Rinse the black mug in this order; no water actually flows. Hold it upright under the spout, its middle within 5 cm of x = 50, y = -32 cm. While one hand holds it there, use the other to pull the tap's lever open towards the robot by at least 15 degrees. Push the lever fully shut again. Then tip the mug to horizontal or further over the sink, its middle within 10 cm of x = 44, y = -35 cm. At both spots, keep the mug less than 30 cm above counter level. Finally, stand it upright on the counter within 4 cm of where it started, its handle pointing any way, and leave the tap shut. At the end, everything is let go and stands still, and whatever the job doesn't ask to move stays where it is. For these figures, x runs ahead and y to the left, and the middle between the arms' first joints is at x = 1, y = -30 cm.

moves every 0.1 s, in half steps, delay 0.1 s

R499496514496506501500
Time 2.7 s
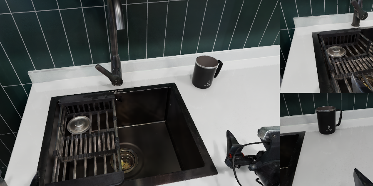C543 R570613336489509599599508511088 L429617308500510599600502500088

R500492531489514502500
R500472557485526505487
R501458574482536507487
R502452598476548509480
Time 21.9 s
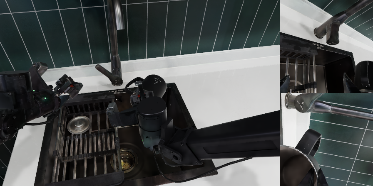C543 R500603368482514597488401512007 L451605367535541584573431503067

R560492543466550556493
R564494544468550557494
R571498543470552555494
R575506542472554553494
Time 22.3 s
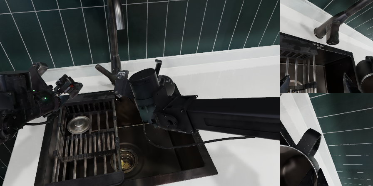C543 R510600378503530595529409528007 L451605367535541584573431503067

R580512539472554553493
R582512538476554554494
R582512536480554555494
R585516534482556556494
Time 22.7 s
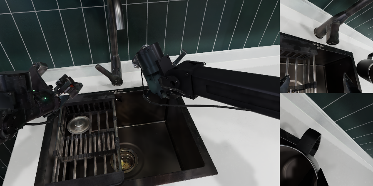C543 R524600387519548586567430524007 L451605367535541584573431503067

R587516533484556556494
R591516533487560552494
R595516534487560550494
R599520535490562547494
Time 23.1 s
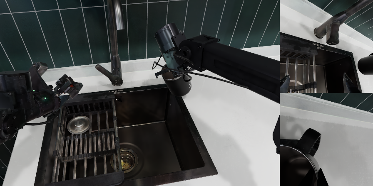C543 R540602396528562573591459500007 L451605367535541584573431503067

R603520536493564545494
R597520535496562538494
R593520532497560532494
R584520526497554526494
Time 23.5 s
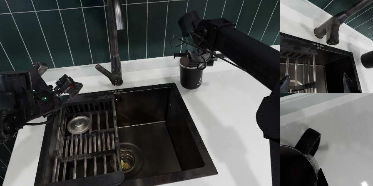C543 R558605406535572560592484465007 L451605367535541584573431503067

R577520520497550524494
R562524515496540520494
R552530513497534516494
R527538506494520507494
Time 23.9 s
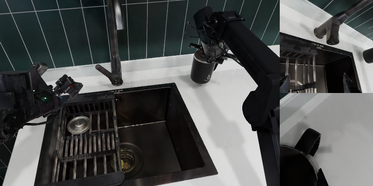C543 R572609413540577550580498440007 L451605367535541584573431503067

R510540500495510503494
R499528496496504501494
R500516498
R503500496
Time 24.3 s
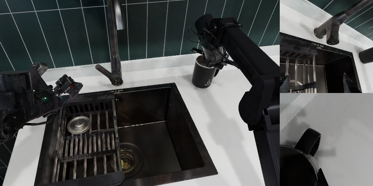C543 R574616415540579546577498436007 L451605367535541584573431503067

R504500493
R502500490
R502500488
R504500489
R502500488
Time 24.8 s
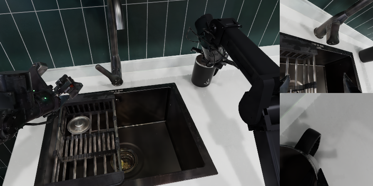C543 R574616416540579547576500436007 L451605367535541584573431503067

R502500488
R502500490
R502500492
R501500494
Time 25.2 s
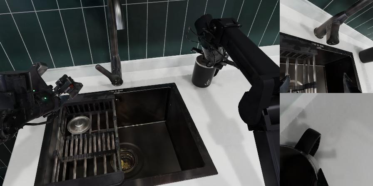C543 R574616415541579546576499435007 L451605367535541584573431503067

hold
hold
hold
hold
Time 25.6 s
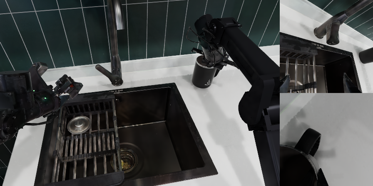C543 R574616414541579545576498435007 L451605367535541584573431503067

hold
R500500500500500500530
R500500500500500500530
R500500500500500500522
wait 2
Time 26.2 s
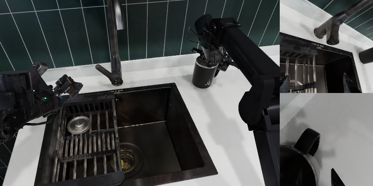C543 R574616414541579545576498435035 L451605367535541584573431503067

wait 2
R498490498
R495478495
R488464489
R483466482
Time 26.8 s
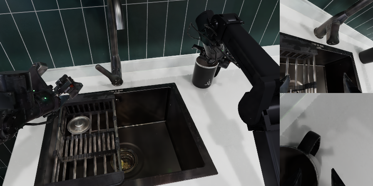C543 R573611414541578547576500435035 L451605367535541584573431503067

R473468464
R464466449494502499500
R458472448
R461470451
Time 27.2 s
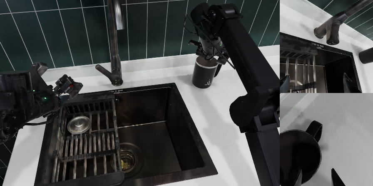C543 R567604408541579546576499435035 L451605367535541584573431503067

R475478464
R483488474
R492496488
R498496500
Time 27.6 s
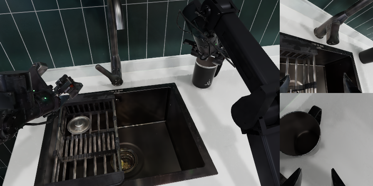C543 R562600400541580545576498435035 L451605367535541584573431503067

R501498504
hold
R500504502
R500504502
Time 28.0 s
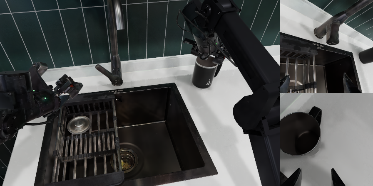C543 R562600400541579545576499434035 L451605367535541584573431503067

R500504502
hold
hold
hold
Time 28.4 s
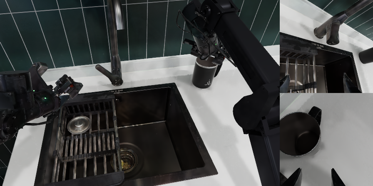C543 R562600401541579545575498434035 L451605367535541584573431503067

hold
hold
hold
hold
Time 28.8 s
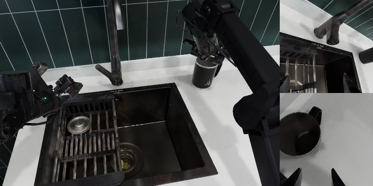C543 R562600401541579545575498434035 L451605367535541584573431503067

hold
hold
hold
hold
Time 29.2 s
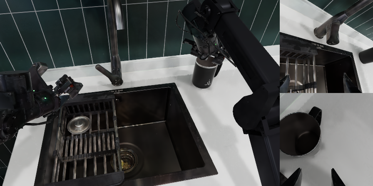C543 R562600401541579545575499434035 L451605367535541584573431503067

hold
hold
hold
hold
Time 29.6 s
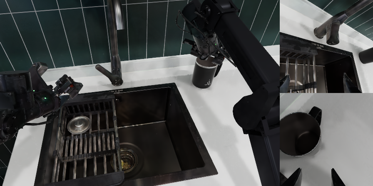C543 R562600401541579545575498434035 L451605367535541584573431503067

done
